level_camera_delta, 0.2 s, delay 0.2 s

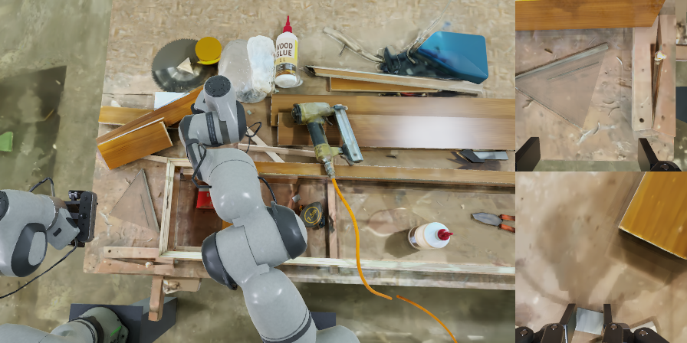R -101 1310 429, 0 100 0, -36 0 93, 28. L -466 1121 98, 18 98 0, -3 1 -100, 88. Camera 1323, 0 98 21, 100 0 0

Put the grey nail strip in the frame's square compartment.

R500456500500500500472 L500500500500500500499
